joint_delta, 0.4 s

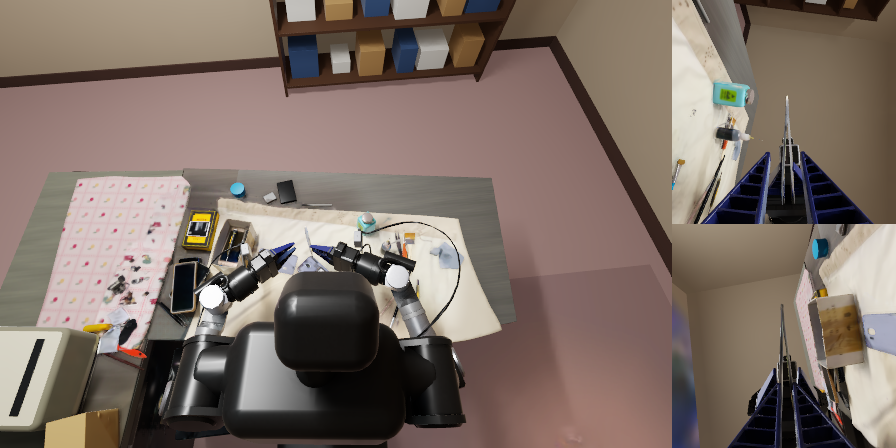R joints -8 -19 15 -103 -94 46 -69, 378 34 210, 47 87 -12, -17 -4 -98, 12. L joints 9 23 -2 -109 106 43 78, 384 101 206, 68 -72 -9, 16 3 99, 28. Camera -27 -39 1243, 43 0 -90, 0 -100 0

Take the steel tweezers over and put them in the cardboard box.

R496488512498493488501488 L504494486486484487488501
